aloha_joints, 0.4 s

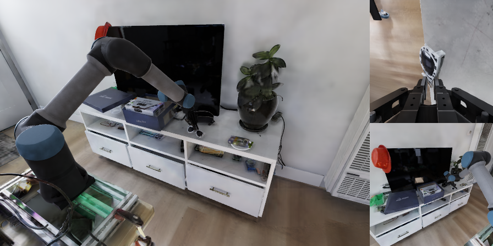R joints -195 -32 78 -129 -124 -106, 682 -192 67, -24 -52 -82, 96 -2 -27, 11. Camera -180 -632 698, 73 44 -52, 48 -87 -6
[-3.410, -0.565, 1.362, -2.251, -2.164, -1.855, 0.13]

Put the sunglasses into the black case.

[-3.430, -0.696, 1.551, -2.770, -2.003, -2.071, 0.00]
